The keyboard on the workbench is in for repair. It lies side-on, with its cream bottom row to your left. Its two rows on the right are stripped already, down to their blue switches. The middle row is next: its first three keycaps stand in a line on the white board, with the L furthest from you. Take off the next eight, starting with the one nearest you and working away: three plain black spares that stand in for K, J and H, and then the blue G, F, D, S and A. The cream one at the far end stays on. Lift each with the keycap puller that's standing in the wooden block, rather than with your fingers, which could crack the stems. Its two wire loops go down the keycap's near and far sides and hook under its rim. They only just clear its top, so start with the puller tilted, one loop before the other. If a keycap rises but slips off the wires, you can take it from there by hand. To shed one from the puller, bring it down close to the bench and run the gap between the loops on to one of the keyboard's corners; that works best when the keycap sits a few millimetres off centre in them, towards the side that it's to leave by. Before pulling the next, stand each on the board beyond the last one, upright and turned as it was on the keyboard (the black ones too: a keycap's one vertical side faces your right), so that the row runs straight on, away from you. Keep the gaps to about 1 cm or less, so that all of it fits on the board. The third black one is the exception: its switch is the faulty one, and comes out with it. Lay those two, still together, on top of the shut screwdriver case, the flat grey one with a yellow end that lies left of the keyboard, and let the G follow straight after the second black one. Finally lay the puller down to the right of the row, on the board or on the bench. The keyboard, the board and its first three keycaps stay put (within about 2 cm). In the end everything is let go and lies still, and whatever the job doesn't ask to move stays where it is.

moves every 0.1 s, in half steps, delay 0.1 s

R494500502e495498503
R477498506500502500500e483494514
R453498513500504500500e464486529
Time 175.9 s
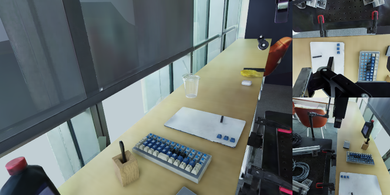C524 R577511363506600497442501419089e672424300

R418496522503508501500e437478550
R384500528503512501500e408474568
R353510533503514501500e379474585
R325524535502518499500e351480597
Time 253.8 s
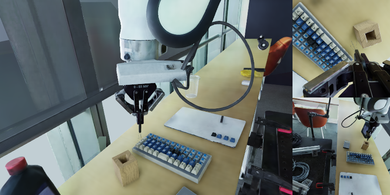C524 R492567359488599504402489484008e598442330

R583508508498556518493
R582508507498556518492
R578510505498556518493
R577510506498556518493
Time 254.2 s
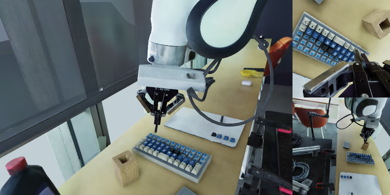C524 R503569361482598508402481507008e603437328

R575510507498556518493
R571508508498556518493
R569508509498554518493
R545502506499538513493
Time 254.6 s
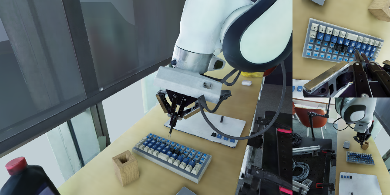C524 R514573362477596513410474534008e607434325

R538506506501534512493
R529508507501530512493
R524510507501528512493
R519510506501524509493
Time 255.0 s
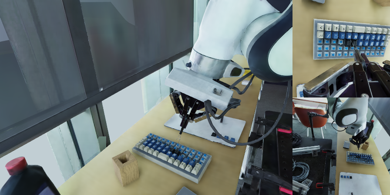C524 R521575363475595517419469550008e608433323

R507512507502516506493
R497514507502510506493
R490516510502506503493
R487520513
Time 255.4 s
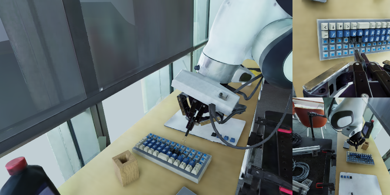C524 R525577362474595519424467556008e608433321

R485522513
R485522513
R482518512
R481512511
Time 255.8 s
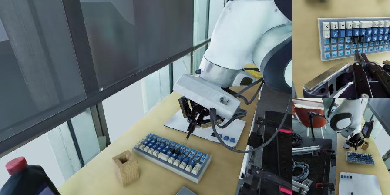C524 R526580362474595520424467556008e606434321

R481508511
R478504510
R478502510
R478502510
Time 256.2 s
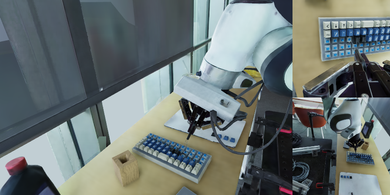C524 R526580362474595520424467556008e605434321

R480504509
R482504510
R487504506
R493504505
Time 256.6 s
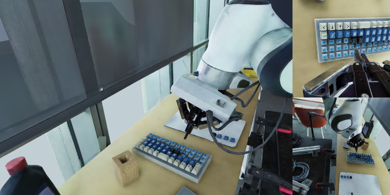C524 R524581363473594521425466556008e604435321

hold
hold
hold
R502496499
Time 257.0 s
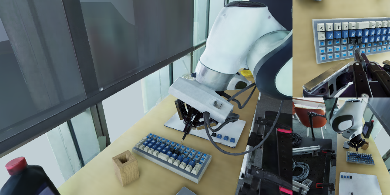C524 R523581364473594521425466557008e603436321

R502496499
R502496499
R502496499
R502496499
R502496499
R502496499
R502496499
R502496499
R503496498
R503498498
R504500499
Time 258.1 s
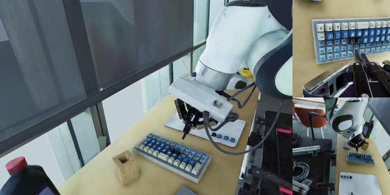C524 R523581364473594521425466557008e603436321

R504500499
R506500498
R506506498
R507512500500502500493
R507518500
R506516501
R501514502
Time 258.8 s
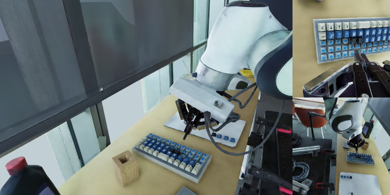C524 R524581363473594521425466557008e604436321

R499512503
R498512504
R498512504
R497512502
R497510502
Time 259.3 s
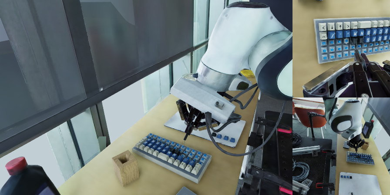C524 R524582363473594521425466557008e603436321

R497508502
R497504502
R496502501
R496498501
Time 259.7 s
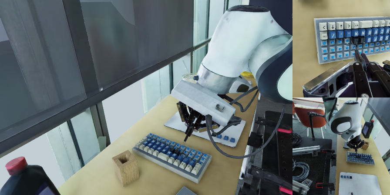C524 R525583364473594521425466557008e602437321

R496498501
R496498501
R496498501
hold
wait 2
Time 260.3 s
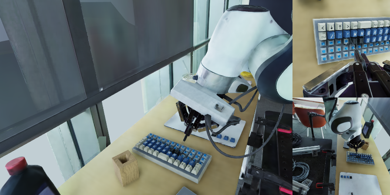C524 R524583364473594521425465557008e602437321

hold
hold
R500504500
R501504502
R501504502
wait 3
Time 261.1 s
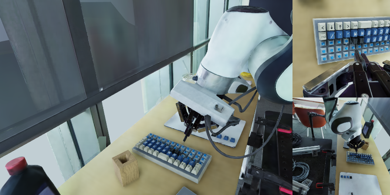C524 R524583364473594521426466557008e602437321

hold
R498500501
R497500502
R495500503
R495502506
R498502504
R499502503
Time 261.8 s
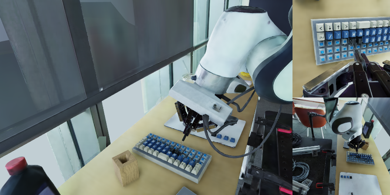C524 R523583365472594521426465558008e601437321

R500506500
R500508500
R500512500
R499514503499500498493
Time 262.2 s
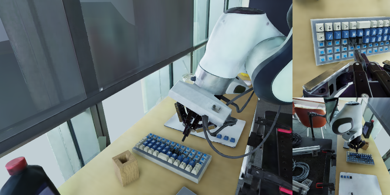C524 R523584364473594521426466558008e601438322

R496510505495500493493
R493506507492500488493
R488502511488498482493
R484496516484498477493
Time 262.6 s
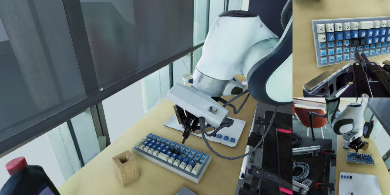C524 R523586365476595519426469559008e600439324

R484496516480496475493
R486498515480496475493
R487498513484494480493
R486502512486494480493
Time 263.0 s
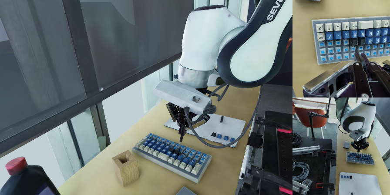C524 R520585367487599510424484563008e601439330

R487506509485494479493
R489508505489494483493
R490508507490494485493
R492508506491494487493
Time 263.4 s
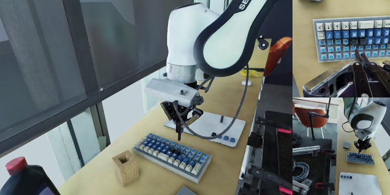C524 R518584368496600503422495563008e600441333

R496506505493494490493
R498504504494494495493
R501504502496494498493
R504502499498496497493
